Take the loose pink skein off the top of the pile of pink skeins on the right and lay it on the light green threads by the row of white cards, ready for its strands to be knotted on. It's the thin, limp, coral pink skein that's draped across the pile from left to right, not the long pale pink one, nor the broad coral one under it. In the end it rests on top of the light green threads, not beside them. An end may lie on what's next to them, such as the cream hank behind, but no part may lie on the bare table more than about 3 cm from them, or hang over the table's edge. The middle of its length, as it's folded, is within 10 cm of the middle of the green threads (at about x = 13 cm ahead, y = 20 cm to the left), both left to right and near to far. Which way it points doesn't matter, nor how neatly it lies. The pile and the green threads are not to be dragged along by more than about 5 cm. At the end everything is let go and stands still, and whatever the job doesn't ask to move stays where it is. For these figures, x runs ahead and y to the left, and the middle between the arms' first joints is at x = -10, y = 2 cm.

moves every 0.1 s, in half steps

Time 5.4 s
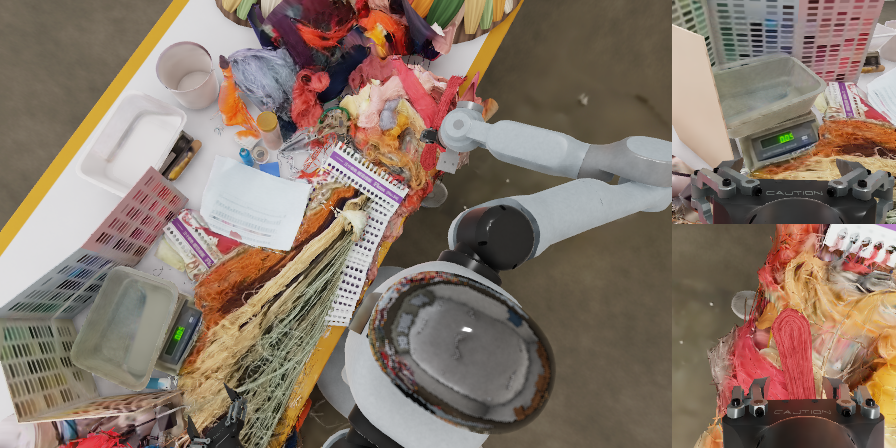C577 R568798379498595531404490526059e640691316 L424765214446559561574498567101e534691118

hold
hold
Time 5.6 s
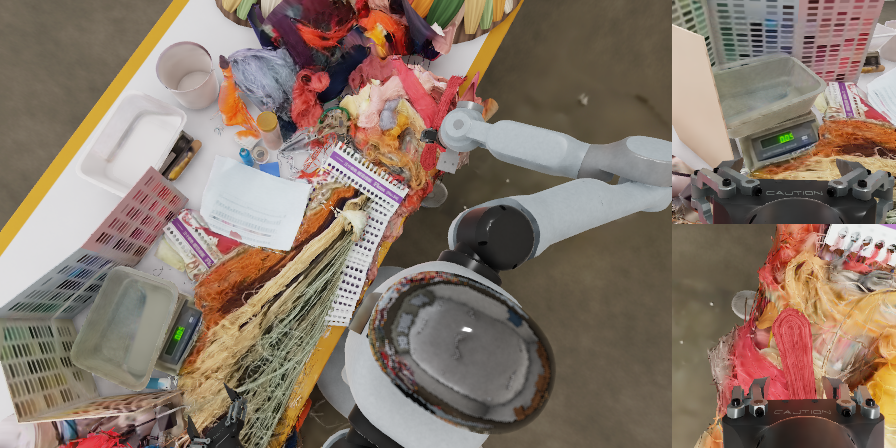C577 R568798379498595531404490526059e640691316 L424765214446559561574498567101e534691118

hold
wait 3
R500500500500500500460
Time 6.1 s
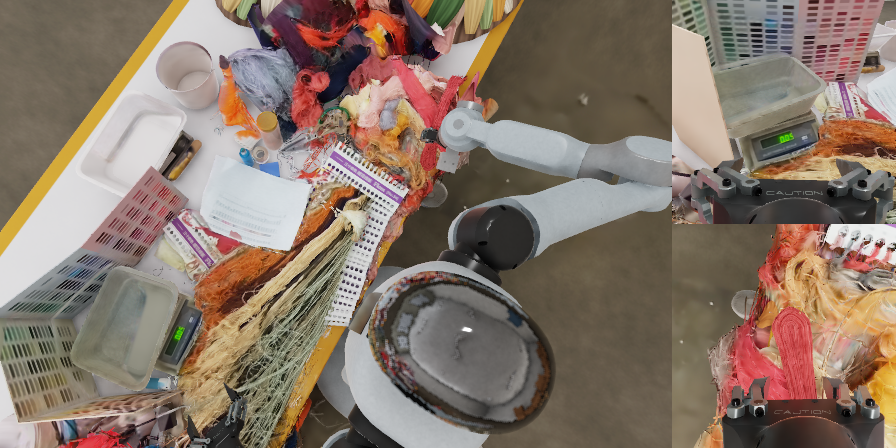C577 R568798379498595532404490526054e640691316 L424765214446559561574498567101e534691118

R500500500500500500460
R500500500500500500460
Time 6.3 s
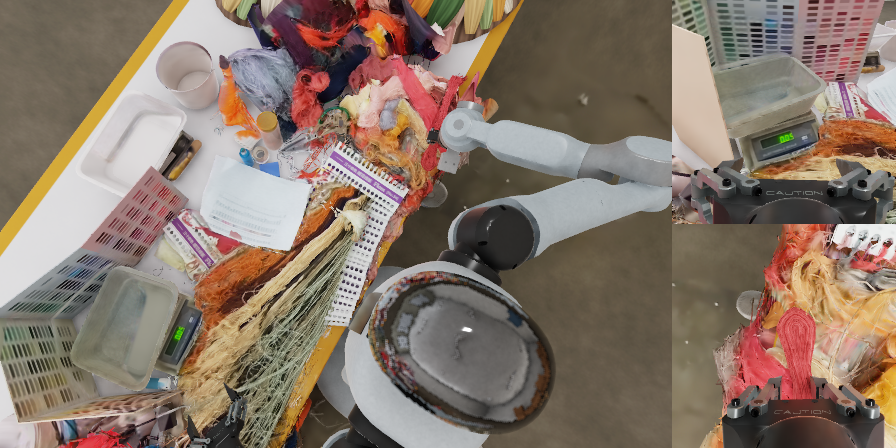C577 R570799379500595531404492527026e640691316 L424765214446559561574498567101e534691118

R489496502501500504469
R483494504501500504479
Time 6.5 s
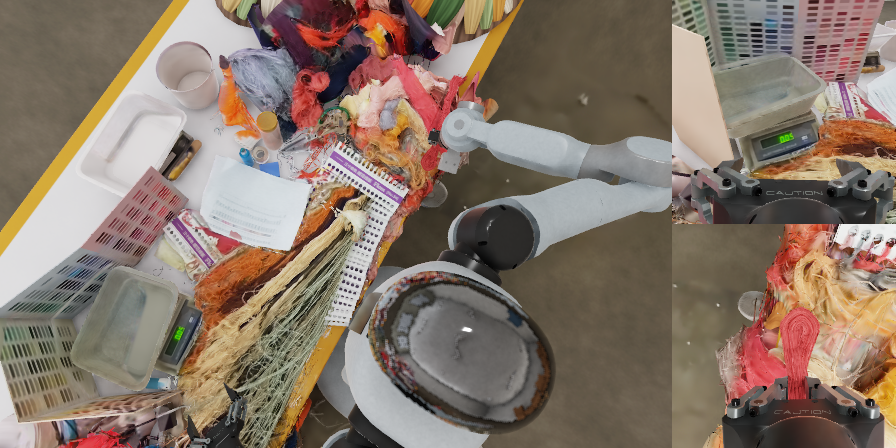C577 R570799379501595530404492527018e640691316 L424765214446559561574498567101e534691118

R483494507502498503483
R485494506502498503483
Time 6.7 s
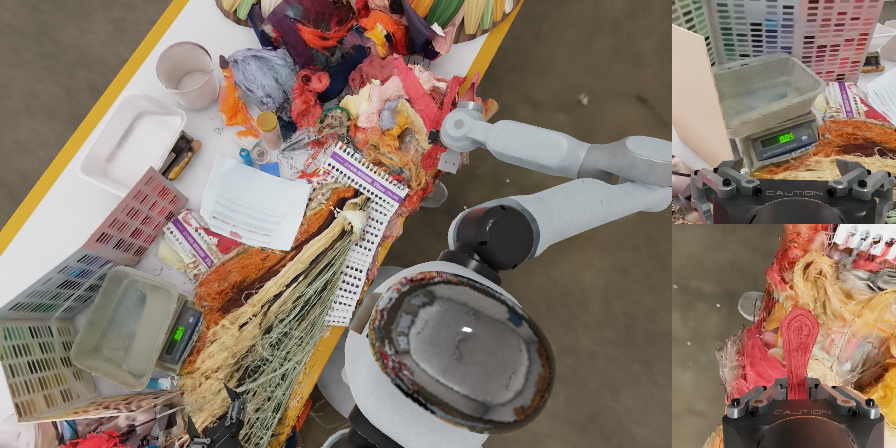C577 R570799379501595530404492527018e640691316 L424765214446559561574498567101e534691118

R485494506502498503483
R485494506
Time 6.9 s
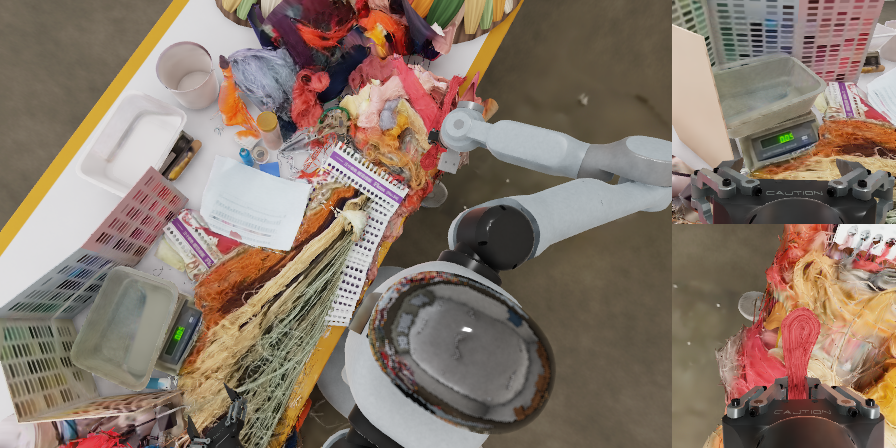C577 R570799379501595530404492527018e640691316 L424765214446559561574498567101e534691118

R485494506
R485494506
R485494506
R485494506
R485494506
R485494506
R485494506
R485494506
R485494506
R485494506
R485494506
R485494506
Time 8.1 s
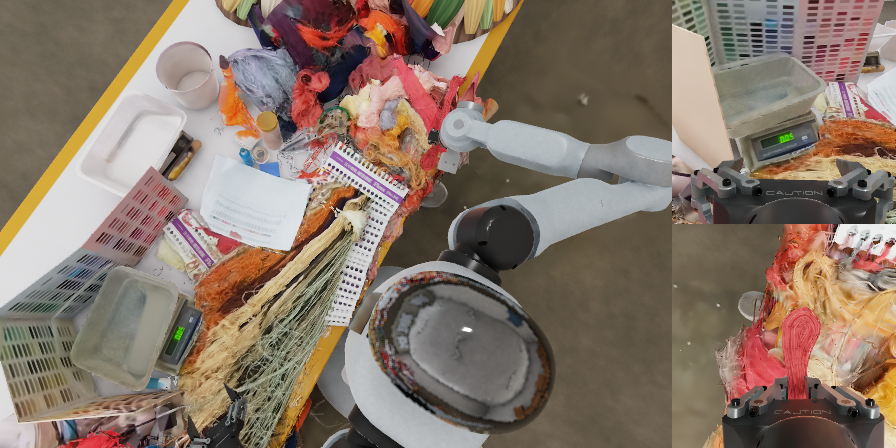C577 R570799379501595530404492527018e640691316 L424765214446559561574498567101e534691118

R483478507502498506490
R481464508501498509490
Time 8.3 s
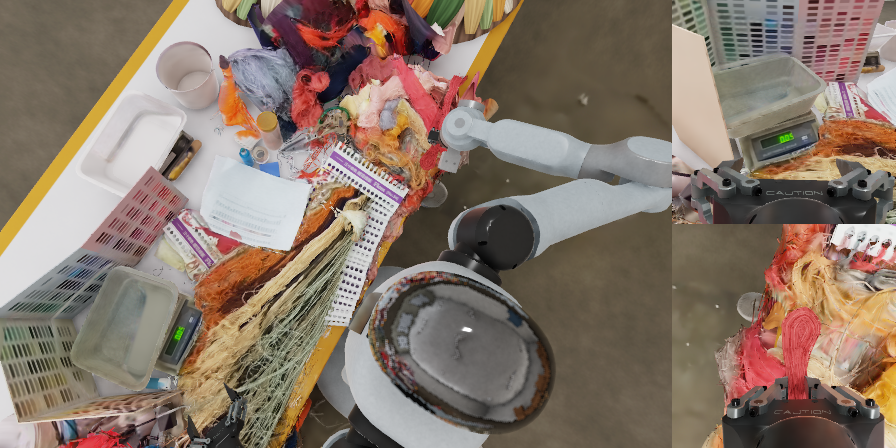C577 R569797379499595531404490527018e640690315 L424765214446559561574498567101e534691118

R481438511501496509490
R492426503498498508490
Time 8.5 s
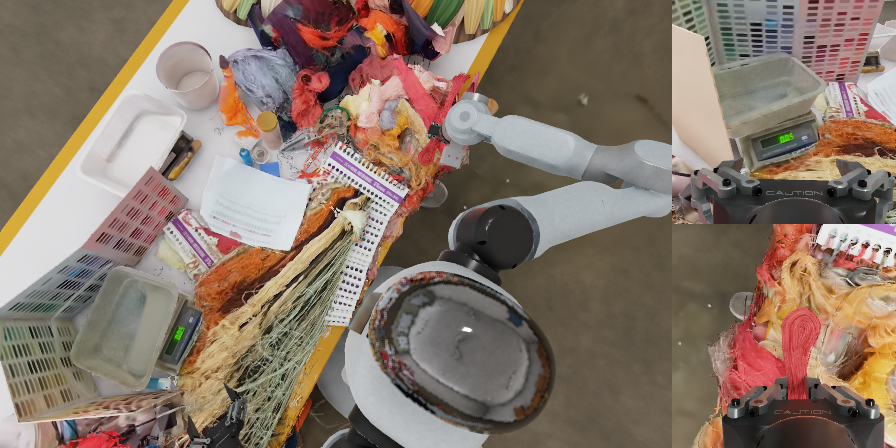C577 R567791380495595530404487526018e641690313 L424765214446559561574498567101e534691118

R488400508500498510490
R490384510501498512490
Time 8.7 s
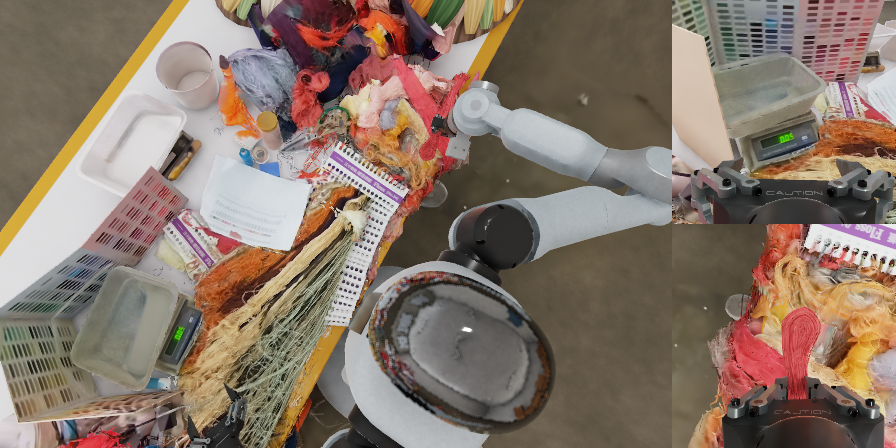C577 R566780380491595529405484526018e643689309 L424765214446559561574498567101e534691118

R487374513502496513490
R489374512499496513490
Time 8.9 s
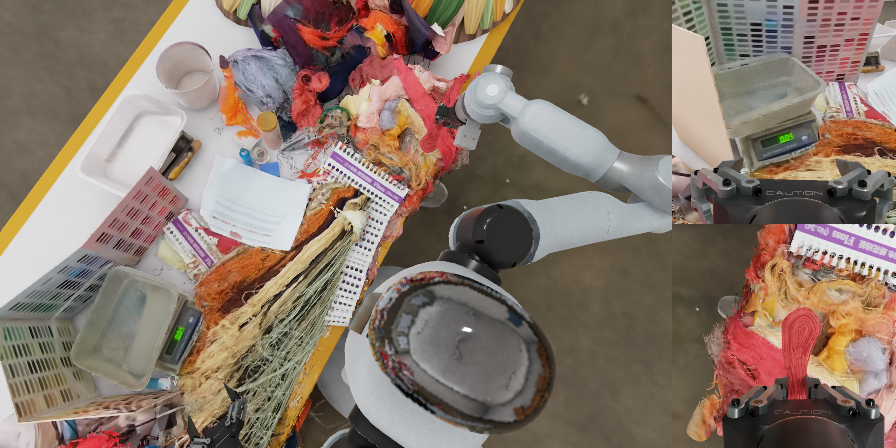C577 R565768381486595528405479525018e644688305 L424765214446559561574498567101e534691118

R487376513499496513490
R489376515502498513490e507452495
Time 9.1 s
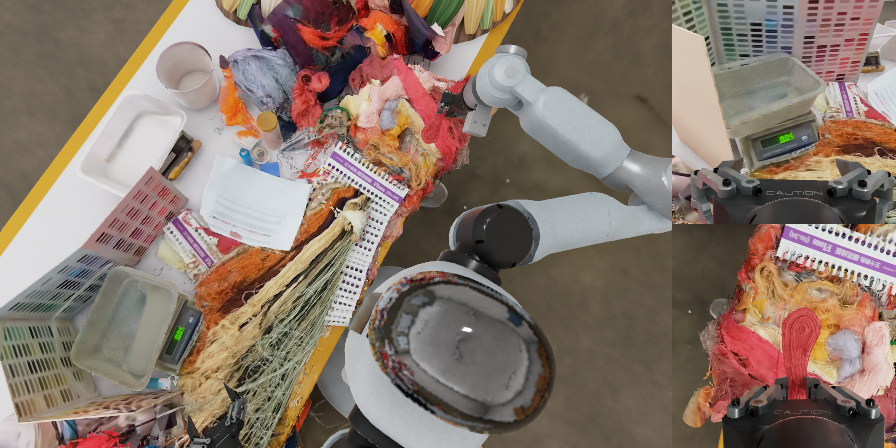C577 R563755382481594527406474524018e644686304 L424765214446559561574498567101e534691118

R486378512502498513490e508438497
R488380508500496510490
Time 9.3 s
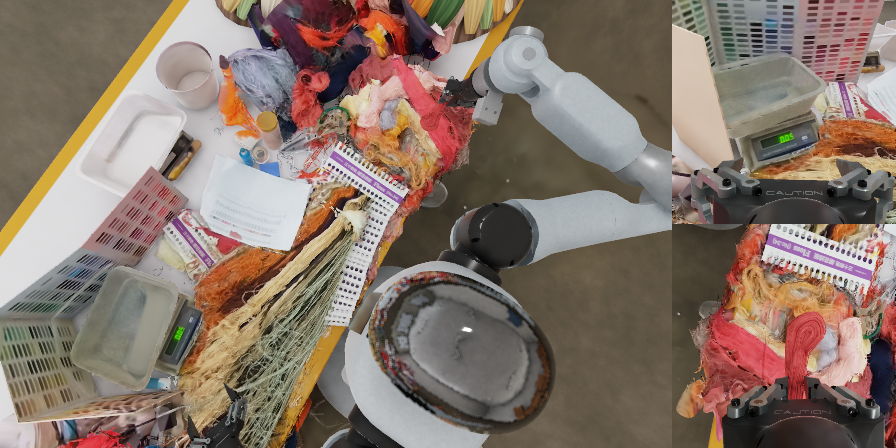C577 R561743382476594526408470523018e645681304 L424765214446559561574498567101e534691118

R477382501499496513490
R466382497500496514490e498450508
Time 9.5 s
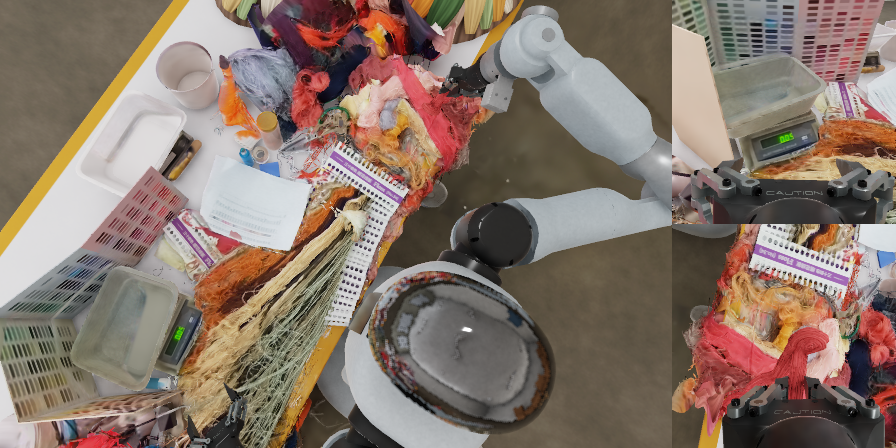C577 R557730381470592524409465522016e645678306 L424765214446559561574498567101e534691118

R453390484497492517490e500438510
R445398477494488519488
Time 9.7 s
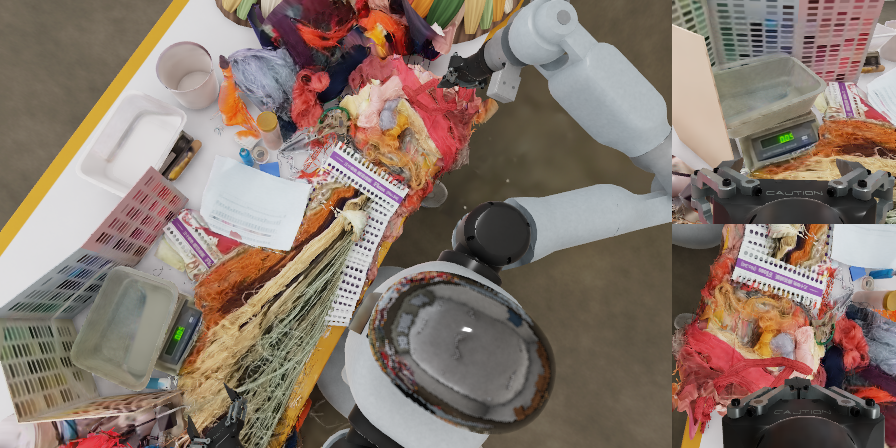C577 R552719379463590521411459520000e644673307 L424765214446559561574498567101e534691118

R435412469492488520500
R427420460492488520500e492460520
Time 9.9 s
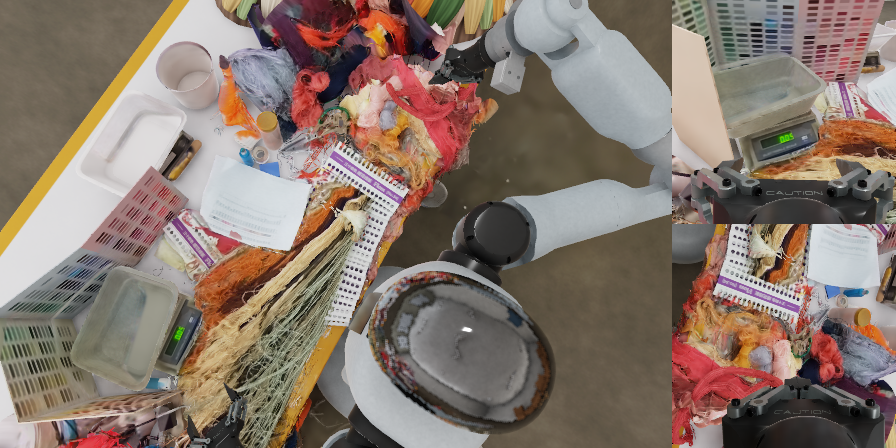C577 R544710375454588516414452518000e644671309 L424765214446559561574498567101e534691118

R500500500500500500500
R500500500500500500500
